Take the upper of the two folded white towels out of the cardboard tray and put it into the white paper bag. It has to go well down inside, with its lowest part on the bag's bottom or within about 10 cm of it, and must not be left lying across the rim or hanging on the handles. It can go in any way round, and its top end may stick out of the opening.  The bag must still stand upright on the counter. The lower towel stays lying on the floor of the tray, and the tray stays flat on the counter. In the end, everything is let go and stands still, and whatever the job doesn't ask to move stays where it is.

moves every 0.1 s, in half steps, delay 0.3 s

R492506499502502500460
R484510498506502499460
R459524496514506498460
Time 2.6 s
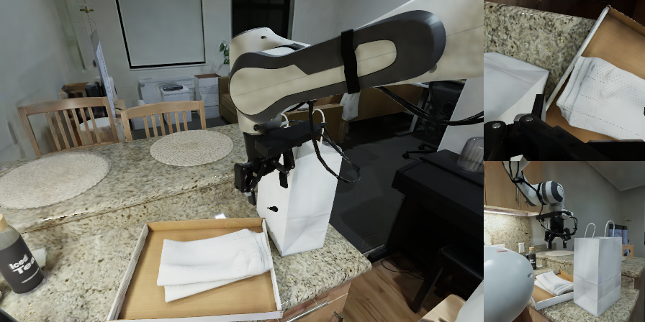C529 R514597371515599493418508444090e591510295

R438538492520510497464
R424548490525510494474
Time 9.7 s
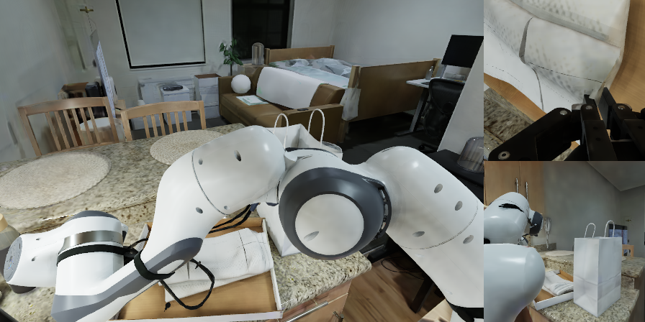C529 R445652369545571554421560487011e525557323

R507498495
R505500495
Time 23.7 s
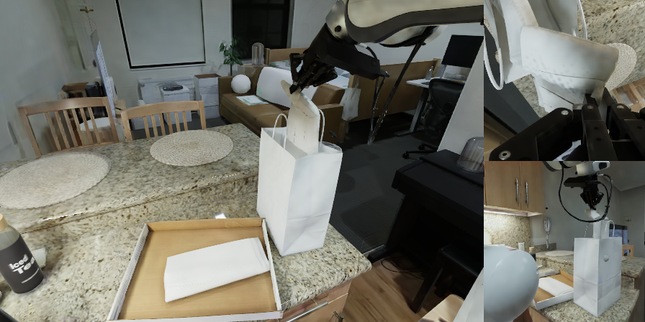C529 R532547417462580546408469477009e615514284

R498584488503494504491
R496568488503494504491
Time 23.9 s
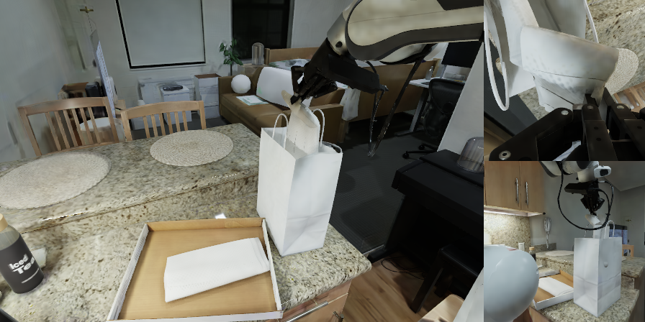C529 R533554416460580545408468477009e617515283

R495570491503494504491
R495572493503494504491
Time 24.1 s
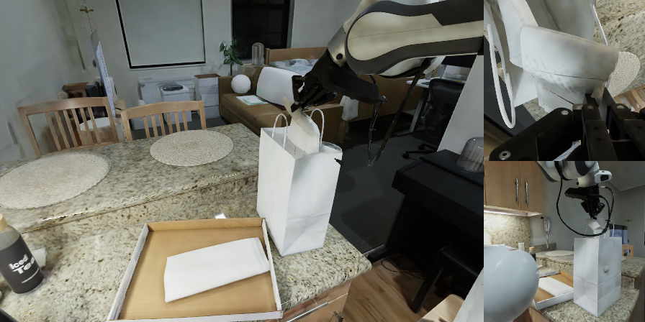C529 R534559416460580545409467477009e617515283

R495576493503494504491
R495560495502494502491
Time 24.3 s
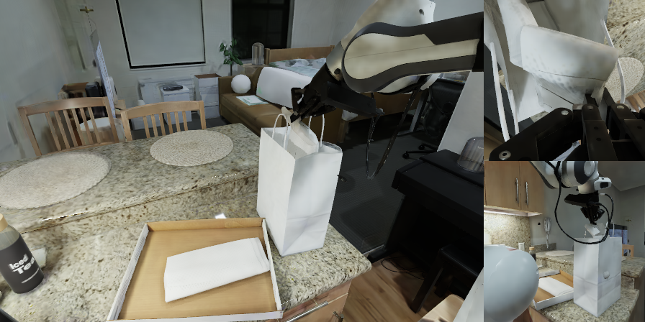C529 R534566415460580545409467477009e618515282

R494554497502494502491
R490546501502494502491
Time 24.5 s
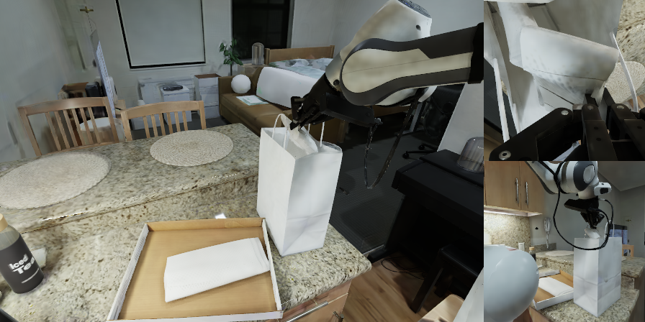C529 R534572415459580545409467477009e618515282

R488542504502494502491
R489538506502494502491
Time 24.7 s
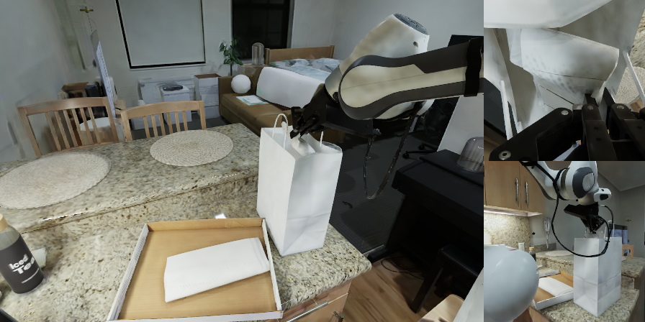C529 R534577414459580545409467477009e618515283

R487530506502494502491
R485526506502494502491
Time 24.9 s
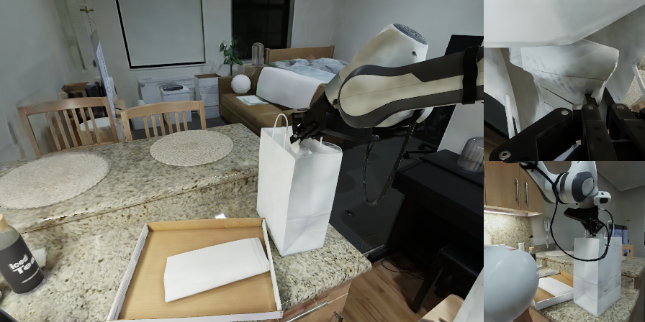C529 R535580414459579545409467476009e618515283

R485522506502494502491
R483520506500494502491
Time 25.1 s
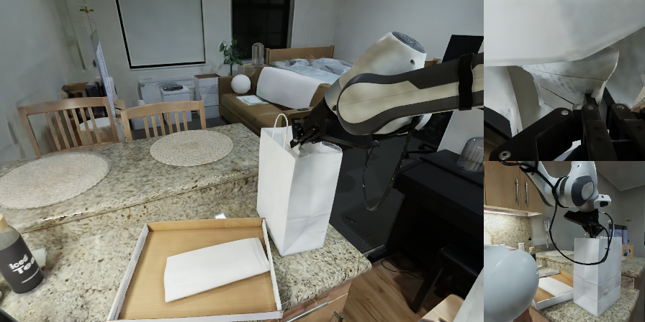C529 R535583414459579545409467476009e618515283

R485518506
R485518506
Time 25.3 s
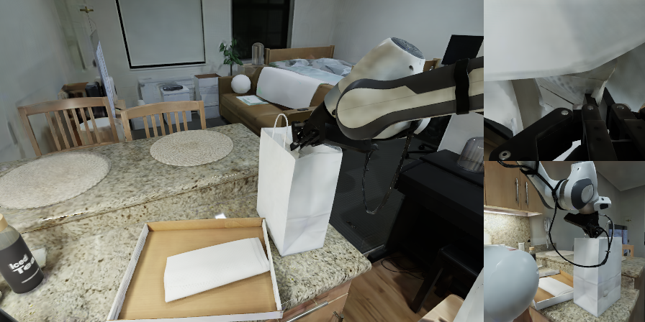C529 R535585414459579545409467476009e618515284

R485514506
R485510506
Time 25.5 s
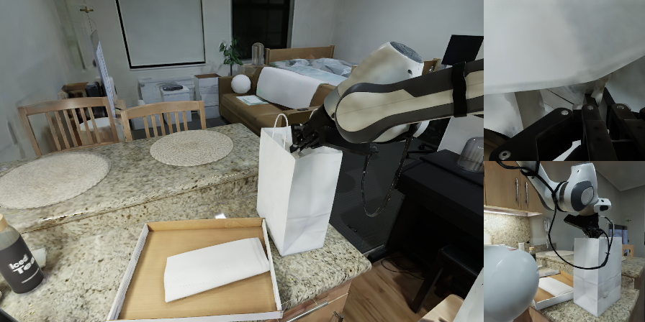C529 R535587414459579545409467476009e617515284

R485504506
R485502508
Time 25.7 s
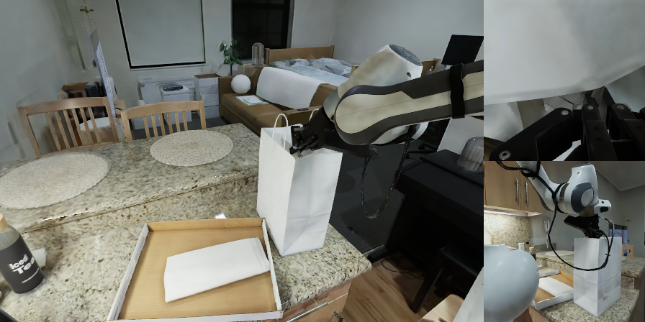C529 R535588414459579545409466476009e617515285

R485500508
R485500508
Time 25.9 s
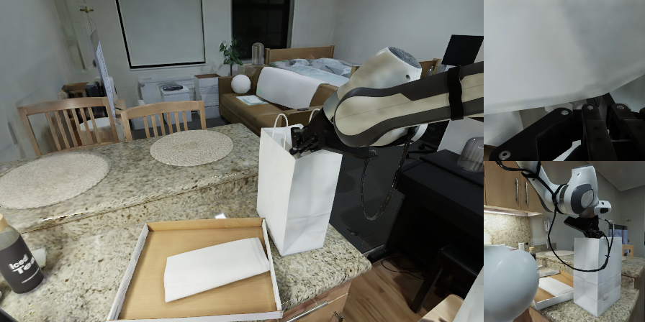C529 R535589414459580545409466476009e617515285

R487500506
R491498505
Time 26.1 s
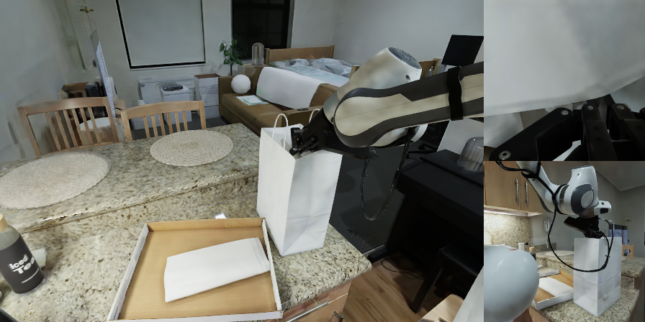C529 R535589414459579545409466476009e617515285

R495496507
R497494506
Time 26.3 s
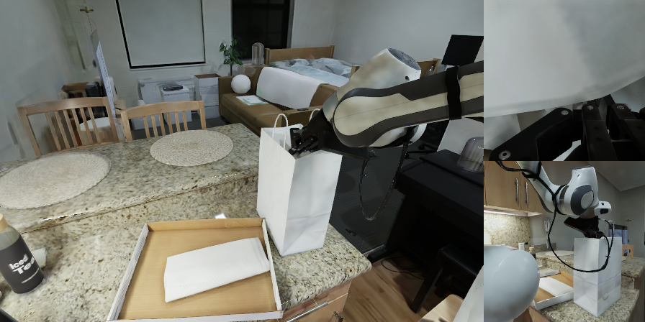C529 R534589414458579545409466475009e617515286

R499496506
hold
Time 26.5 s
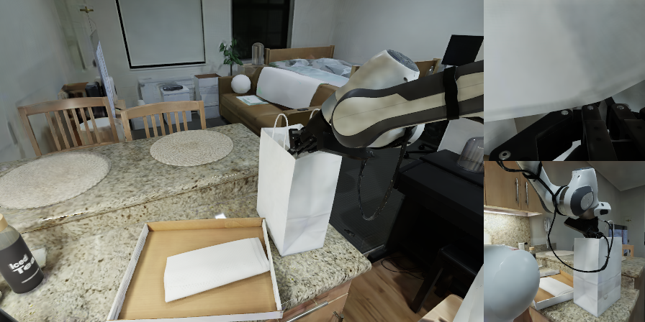C529 R533590414457579544410466474009e617514286

hold
hold
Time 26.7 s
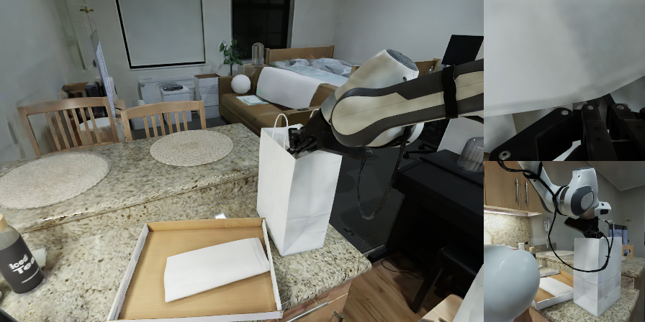C529 R533590414457579544410466474009e617514287

hold
hold
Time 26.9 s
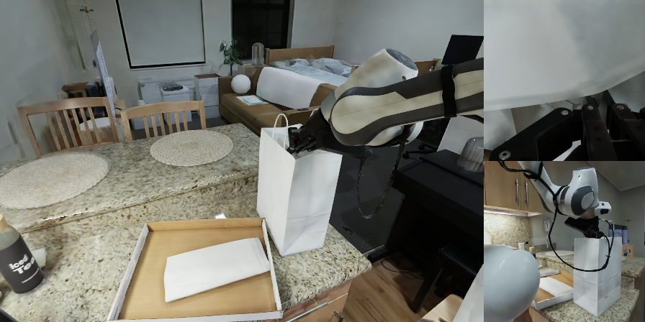C529 R533589415457579544410466474009e617514287

hold
hold
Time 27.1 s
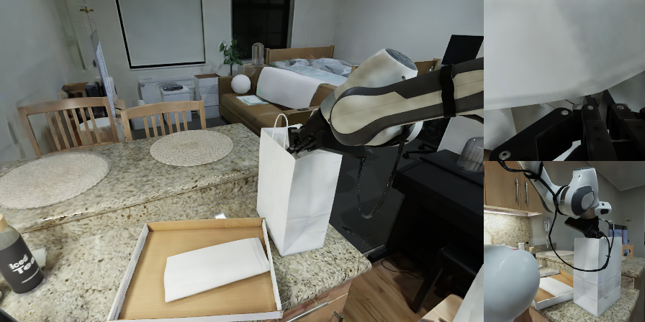C529 R533589415457579544410466474009e617514287

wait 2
R500500498500500500521
R500500498500500500521
R500500498500500500521
R500500498500500500512
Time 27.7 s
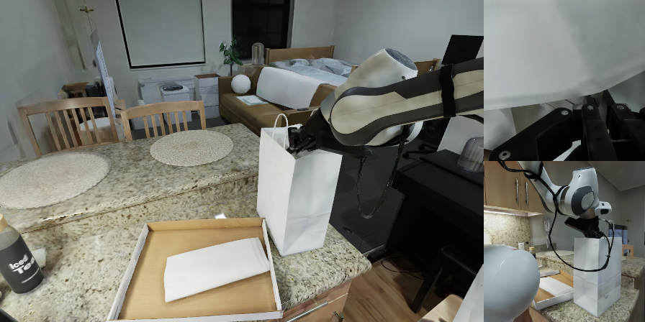C529 R533589415457579544410466474009e617514287

hold
hold
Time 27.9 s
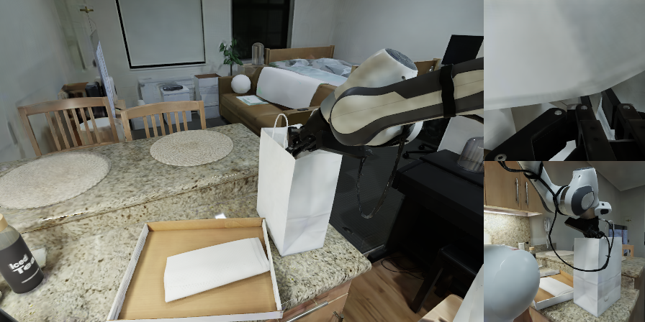C529 R533589415457579544410466474023e617514287

hold
hold
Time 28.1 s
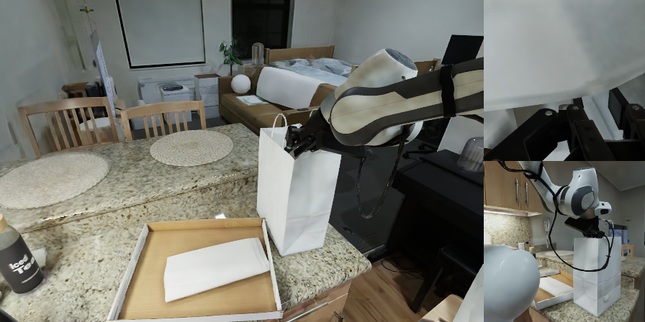C529 R533589415457579544410466474030e617514287

hold
hold
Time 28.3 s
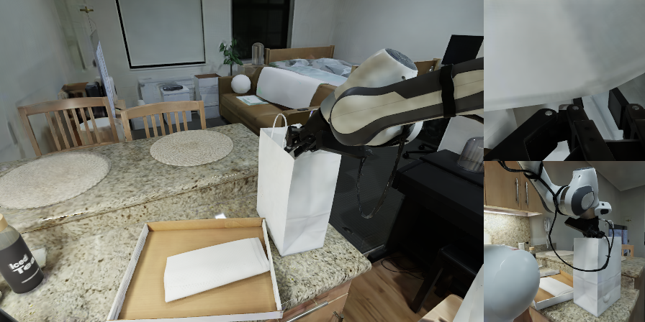C529 R533589415457579544410466474030e617514287

hold
hold
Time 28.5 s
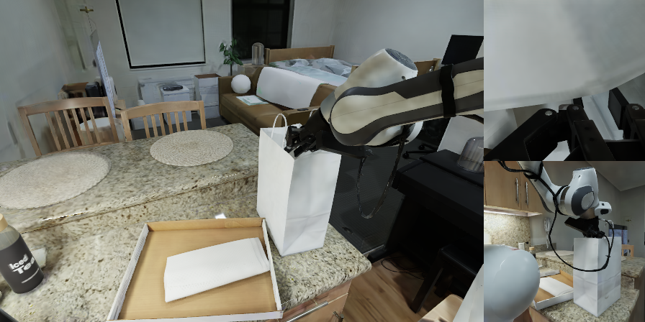C529 R533589415457579544410466474030e617514287

R503484492
R506470485
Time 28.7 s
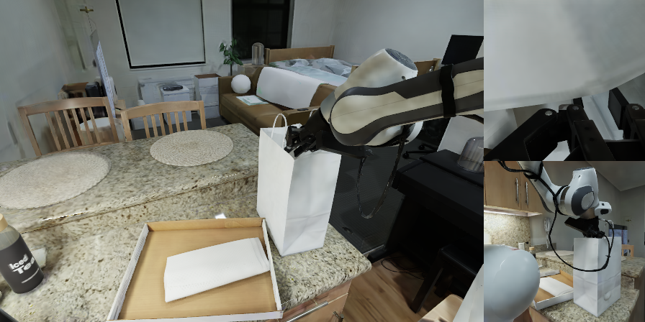C529 R533589415457579544410466474030e617514287

R514430470
R522394457
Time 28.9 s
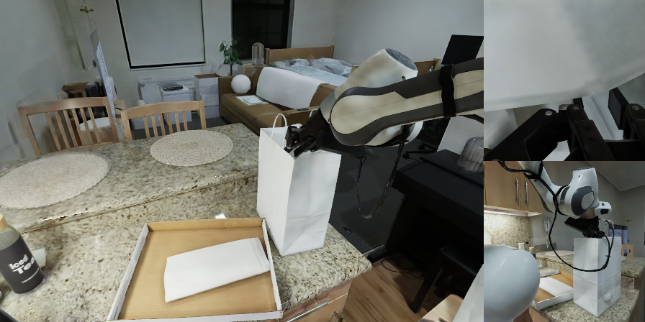C529 R533589415457579544410466474030e617514287

R533364445
R542350438
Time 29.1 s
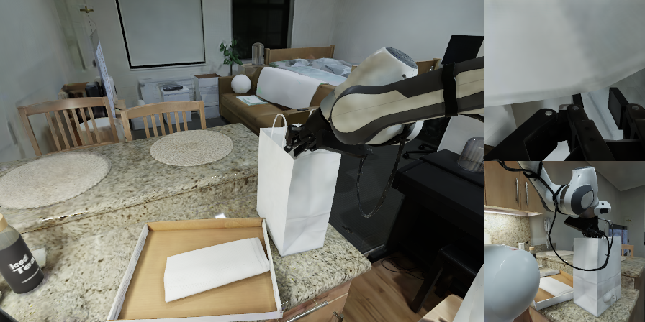C529 R533588414457579544410466473030e617514286

R546350437502506498500
R548356439502508498500
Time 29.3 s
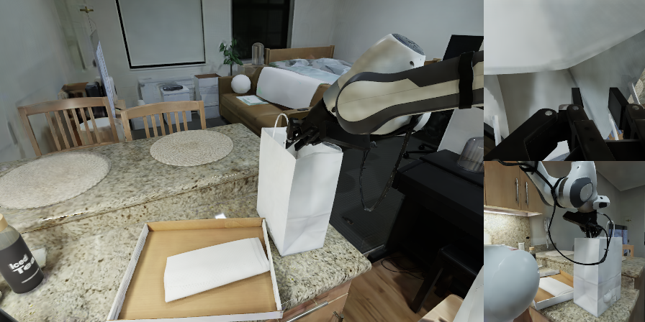C529 R532583412456579543410465472030e619515284

R542386452501508496500
R535414465501508496500
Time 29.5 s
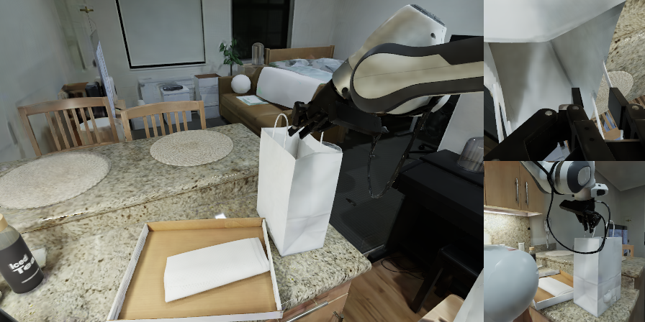C529 R534572408455578543411465471030e622518277

R526454484499508494500
R520482499499508494500
